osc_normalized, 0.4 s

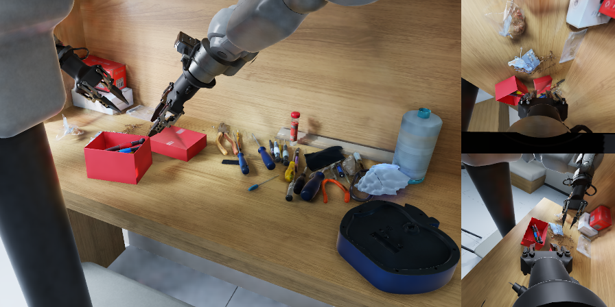R 280 -97 113, -12 63 -76, 85 46 24, 54. L 338 44 115, 21 -72 -66, 94 -4 35, 33. Camera -392 -636 541, 77 38 -51, 44 -90 0

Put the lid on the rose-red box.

[0.373, -0.359, -0.126, 0.055, 0.279, -0.540, -0.25, 0.172, -0.153, -0.149, -0.003, 0.039, 0.001, 0.00]
